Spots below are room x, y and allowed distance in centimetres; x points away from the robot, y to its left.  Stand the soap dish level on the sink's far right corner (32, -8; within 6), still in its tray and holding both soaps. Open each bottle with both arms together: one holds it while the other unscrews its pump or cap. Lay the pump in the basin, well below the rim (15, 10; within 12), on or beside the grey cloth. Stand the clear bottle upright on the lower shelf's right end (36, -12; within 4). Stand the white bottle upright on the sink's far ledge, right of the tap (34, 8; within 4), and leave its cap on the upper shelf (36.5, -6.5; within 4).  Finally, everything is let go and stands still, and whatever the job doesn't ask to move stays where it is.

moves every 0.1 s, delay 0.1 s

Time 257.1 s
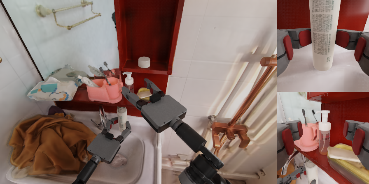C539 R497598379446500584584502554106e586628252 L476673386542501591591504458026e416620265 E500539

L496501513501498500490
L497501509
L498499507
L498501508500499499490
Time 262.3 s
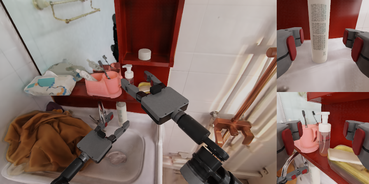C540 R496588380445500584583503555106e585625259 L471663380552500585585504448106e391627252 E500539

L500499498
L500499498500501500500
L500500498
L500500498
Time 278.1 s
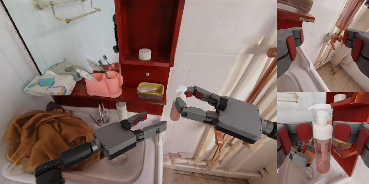C540 R538587348414499552552503585013e652605243 L516621348578519560562468429106e397629250 E500539

L465471524493486494500e505499504
L465472521494487493500e504499505
L467476518495488493500e503500503
L472481514496490494500e503500503
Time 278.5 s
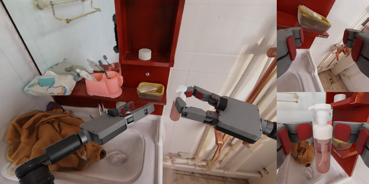C540 R538587348414499552552503585013e652605243 L501610358566519573572456446106e398629252 E500539

L479486510497493495500e502500502
L488492506499496497500e501500501
L496497502e501500500
hold
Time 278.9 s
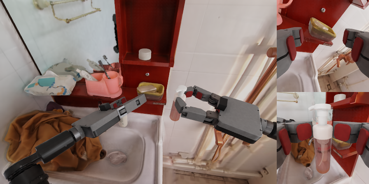C540 R538587348414499552552503585013e652605243 L494604361560518578573450454106e399628252 E500539

hold
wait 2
L502500505500499500500
L505501510500498500500
L506500512500498500500
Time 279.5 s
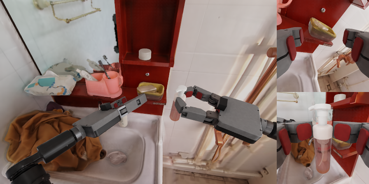C540 R538587348414499552552503585013e652605243 L495605362560518578574450455106e401628252 E500539

L506500513500497500500
L505500510e523500496
L505500509500498500500e524500495
L505500512499497500500
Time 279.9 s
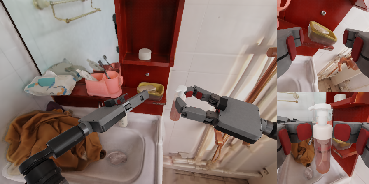C540 R538587348414499552552503585013e652605243 L497604367557517580575450457106e407628253 E500539

L505500510
L505499510500498500500
L505500512500497500500e520498497
L504500510e518498496
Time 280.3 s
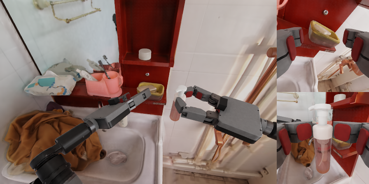C540 R538587348414499552552503585013e652605243 L499604372554518582577450460106e413627254 E500539

L505500510
L506500511500498500500
L504499509
L506500508
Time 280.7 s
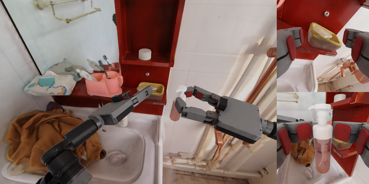C540 R538587348414499552552503585013e652605243 L501605376552518583578450462106e419625254 E500539

L507501511
L505500508e498497510
L504500509e497496511
L506500511
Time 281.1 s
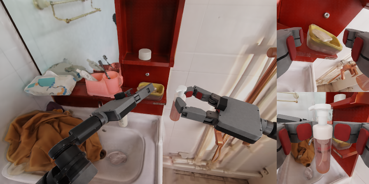C540 R538587348414499552552503585013e652605243 L504604380552518584578450462106e420624257 E500539

L506499507
L506500505
L509501504500501500500
L511500499500502500500e496498508
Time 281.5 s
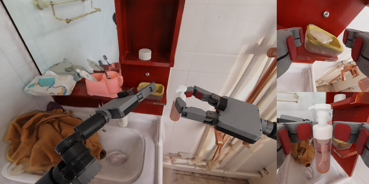C540 R538587348415499552552503585013e652605243 L506605383552518583578450462106e421622260 E500539

L511499495500502500500e494499507
L511500493500503500500
L511501493
L510501493500502500500
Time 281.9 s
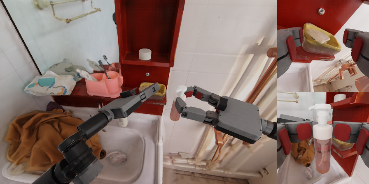C540 R538587348414499552552503585013e652605243 L510604381555518582577450460106e420621262 E500539

L511500493500503500500
L511500493
L511501493500502500500
L511501493500503500500
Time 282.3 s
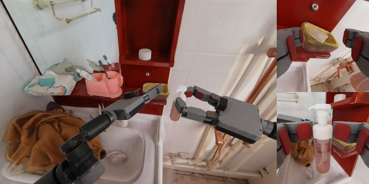C540 R538587348415499552552503585013e652605243 L515604379557518580575450457106e421621262 E500539

L511501493
L510500494500502500500
L509500494
L500501494
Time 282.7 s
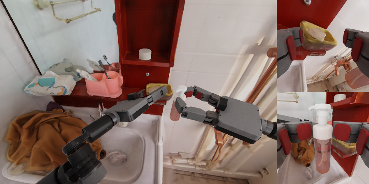C540 R538587348415499552552503585013e652605243 L519604376560518578574450455106e421621262 E500539

L494500492
L491501491
L491501490
L492501492
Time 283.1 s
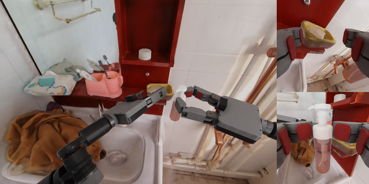C540 R538587348415499552552503585013e652605243 L517603373560518578573449455106e420622260 E500539

L492501493501502501500
L490502492501503501500
L492502495e496505492
L492503499503505503500e486503500
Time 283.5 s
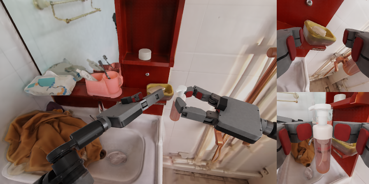C540 R538587348414499552552503585013e652605243 L514604369562517577573451452106e414624260 E500539

L490505501506509505500
L486506506508512507500
L487506508508513507500
L489503508505507504500e469490515
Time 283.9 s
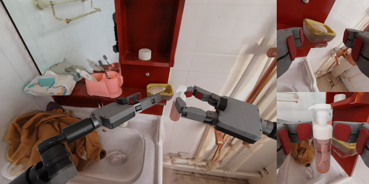C540 R538587348414499552552503585013e652605243 L511606369572516568567461438106e400622264 E500539

L491504506505507504500e474488513
L492504505506510505500
L490505507506508505500
L491504506505507505500
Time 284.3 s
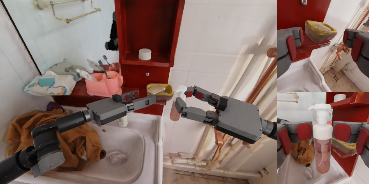C540 R538587348414499552552503585013e652605243 L507607371579516559561470427106e385614272 E500539

L492504505505508505500
L492503506505507504500
L493504505504505503500e484474513
L495504504505505504500
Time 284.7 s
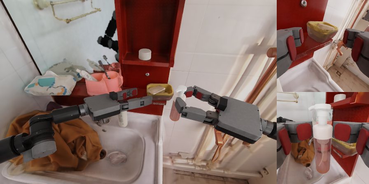C540 R538587348414499552552503585013e652605243 L504609373584516552554479419106e373601280 E500539

L497504504505505504500
L497505504505505504500
L498505503504504504500
L500504503503502503500
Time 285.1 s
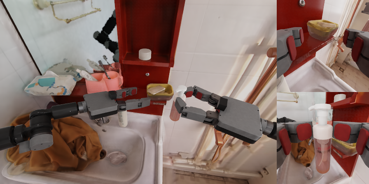C540 R538587348414499552552503585013e652605243 L503610375586518547549488414106e370591285 E500539

L501502502502502501500
L502502501503502501500
L502503501502502501500
L502503501502501501500
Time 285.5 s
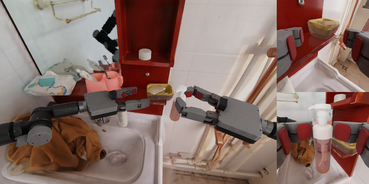C540 R538587348414499552552503585013e652605243 L503612375587518546548494413106e370588286 E500539

L501502501
L501502501502501501500
L501502501
hold
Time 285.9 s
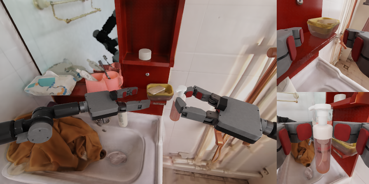C540 R538587348415499552552503585013e652605243 L504613376587518546547497412106e371588287 E500539

L501501501501501500500
L501502501502501501500e507517495
L501502501502501501500e508522493
L502499500501500499500
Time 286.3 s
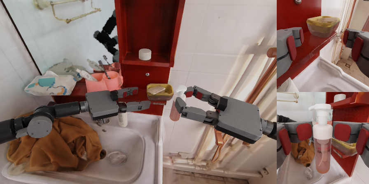C540 R538587348415499552552503585013e652605243 L504613376587519546546501411106e372590287 E500539

L502502500502500500500
L502503501502501501500
L502502501e510516495
Le508517494
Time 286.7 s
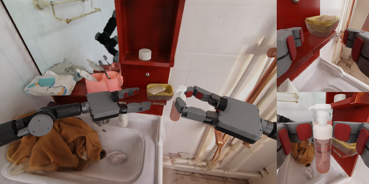C540 R538587348415499552552503585013e652605243 L505614376587519545545503411106e374593285 E500539

hold
hold
hold
hold
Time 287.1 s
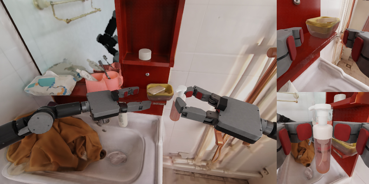C540 R538587348415499552552503585013e652605243 L505614376587518545546503411106e376597284 E500539

L503501503
L505501505501500500500
L507500507
L509500509e517506502
L506499505e513507500
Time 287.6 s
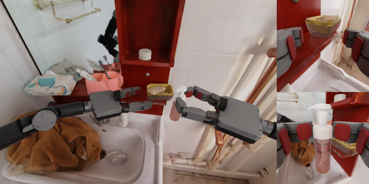C540 R538587348415499552552503585013e652605243 L507615378587518545545504411106e379597285 E500539

L506498505
L506501506
L506500504
L506499504
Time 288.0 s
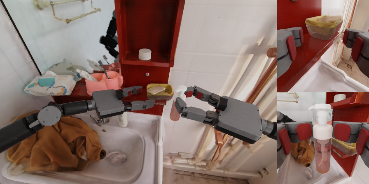C540 R538587348415499552552503585013e652605243 L510615381587518545545504411106e384598286 E500539

L506500504
L507499504
L506499503
L505499503
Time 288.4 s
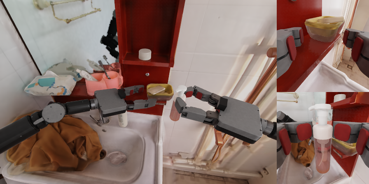C540 R538587348415499552552503585013e652605243 L512615382587518545545504411106e387598287 E500539

L505500503
L505500502
L503500501
L503500501
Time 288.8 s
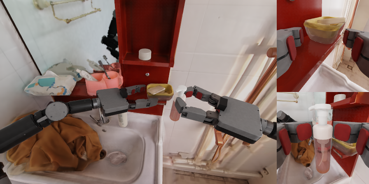C540 R538587348415499552552503585013e652605243 L514615383587518545545504411106e389597288 E500539

L503500502
L503499502
L503499502
L503500501
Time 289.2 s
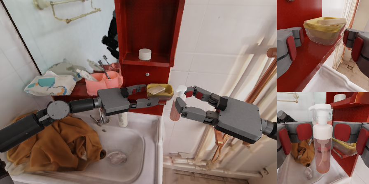C540 R538587348415499552552503585013e652605243 L515615384587518545545504411106e390597289 E500539

L502500501
L502500501
L502500501
L502500501
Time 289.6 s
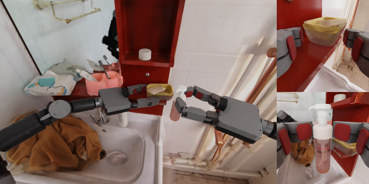C540 R538587348415499552552503585013e652605243 L516615384587518545545504411106e391597289 E500539

L502500501
L502500501
L502500501
L502500501
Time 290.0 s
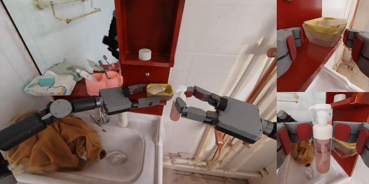C540 R538587348415499552552503585013e652605243 L517615385587518545545504411106e392597289 E500539

L502500501
L502500501
L502500501
hold
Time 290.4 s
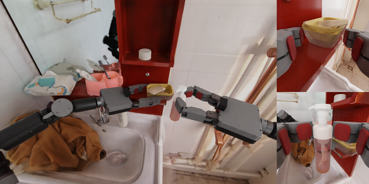C540 R538587348415499552552503585013e652605243 L518615385587518545545504411106e393596289 E500539

hold
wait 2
L501500501501501500484
L502500501501501500484
L502499501
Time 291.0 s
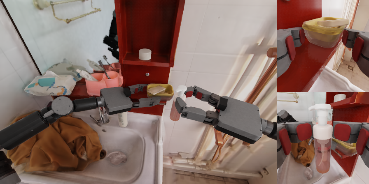C540 R538587348415499552552503585013e652605243 L518615385588518545545504411094e394596290 E500539

L502500500500500501509
L500500496500497500500
L499500493501495500500
L500505492501497502505
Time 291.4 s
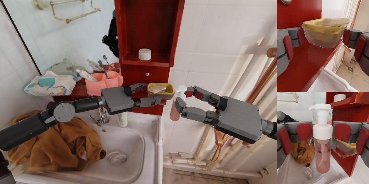C540 R538587348415499552552503585013e652605243 L519613385586517548548503412091e393597289 E500539

L499504493501496501505
L498502494500494500500
L498502497500495500505
L499502497500495500505
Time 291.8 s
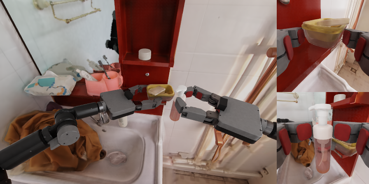C540 R538587348415499552552503585013e652605243 L519614382583518553553504416091e396608281 E500539

L498503496500495501500
L499504496500495501500
L499503497500495500505e522516480
L499503497500495500505
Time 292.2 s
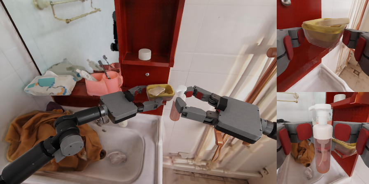C540 R538587348415499552552503585013e652605243 L518613380579517559559505420091e403616274 E500539

L499504497500495501500
L499504497499496501500
L499504497499497500500
L499504498500497500500
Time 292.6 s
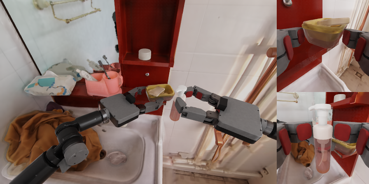C540 R538587348415499552552503585013e652605243 L518613379575517564565505424091e411620266 E500539

L500505498500497501500
L500505498499497501500
L499505498499497501500
L499505499
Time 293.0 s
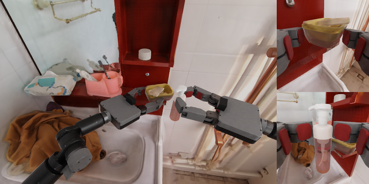C540 R538587348415499552552503585013e652605243 L518613378571517568568505427091e416622262 E500539

L500505498500498501500e501503495
L500505498500497501500
L500506498500497501500
L499506498499497501500
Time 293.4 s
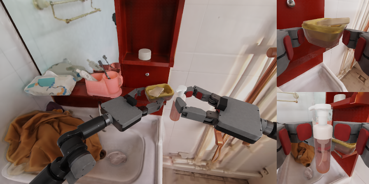C540 R538587348415499552552503585013e652605243 L518613377569517571571505430091e418623259 E500539

L499505498499497501500
L500505498500497501500e501502496
L500506499500499501520e494501502
L500506500500500502520
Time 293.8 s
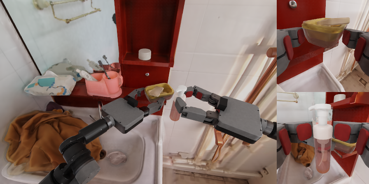C540 R538587348415499552552503585013e652605243 L518612376566516574574503433096e421624256 E500539

L499506501499500502505
L499505501e494500504
L499503501
L499503501
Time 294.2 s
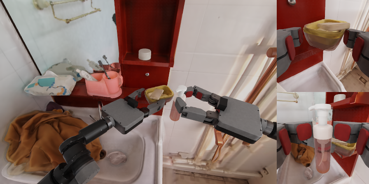C540 R538587348415499552552503585013e652605243 L518614376566518573574504433106e420624256 E500539

hold
hold
hold
hold
hold
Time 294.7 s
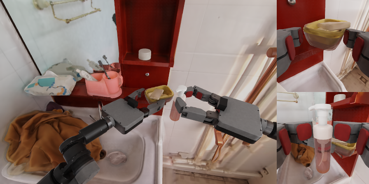C540 R538587348415499552552503585013e652605243 L518614376566518573574504433106e419624257 E500539

hold
L497501498500502500500
L495500496500503499500
L496500498
